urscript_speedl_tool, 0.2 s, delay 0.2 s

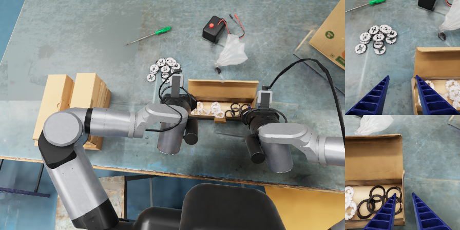R 231 826 302, 5 69 72, 100 0 -7, 33. L -44 785 350, 5 69 72, 100 0 -8, 52. Camera 870, -9 94 32, 100 10 0

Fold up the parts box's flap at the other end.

speedl(in_tool([0.086, 0.033, -0.026, -0.03, 0.00, 0.01]), a=5) # right
rq_move(142) # right
speedl(in_tool([-0.001, 0.004, -0.001, 0.00, 0.00, 0.00]), a=5) # left
rq_move(126) # left
